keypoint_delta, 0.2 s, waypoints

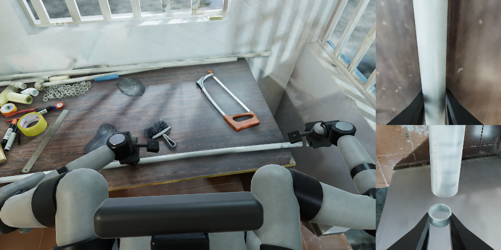R 489 817 566, 12 97 21, -9 -20 98, 20. L -221 823 486, 0 100 1, 15 1 -99, 22. Camera 839, -1 78 63, 100 1 0

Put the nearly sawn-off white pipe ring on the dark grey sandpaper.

R493466501498496519502504480 L500500500499500507501500492
